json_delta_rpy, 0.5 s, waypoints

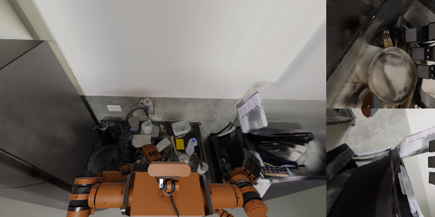R 245 -483 315, 79 -1 -61, 0 100 -3, 114, tips -129 -30 147, -227 -163 110, -204 -195 107, -176 -221 96. L 364 111 59, -25 10 -96, 20 98 4, 66, tips -129 48 138, -173 140 118, -143 165 121, -103 176 117. Camera -120 35 1258, 68 -2 -74, 0 -100 3

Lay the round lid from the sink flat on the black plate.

{"right": {"position": {"x": -0.1, "y": 0.0, "z": 0.0}, "thumb": {"thumb_x": 0.1, "thumb_y": 0.4, "thumb_z": 0.2}, "index": {"index_x": 0.8, "index_y": 0.4, "index_z": 0.7}, "middle": {"middle_x": 0.5, "middle_y": 0.3, "middle_z": 0.4}, "ring": {"ring_x": 0.5, "ring_y": 0.3, "ring_z": 0.4}}, "left": {"position": {"x": -21.8, "y": 102.0, "z": 165.2}, "rotation": {"roll": 1.3, "pitch": -10.0, "yaw": 21.7}, "grip": 0.54, "index": {"index_x": -0.2, "index_y": 0.2, "index_z": 0.1}, "middle": {"middle_x": -0.1, "middle_y": 0.2, "middle_z": 0.2}}}
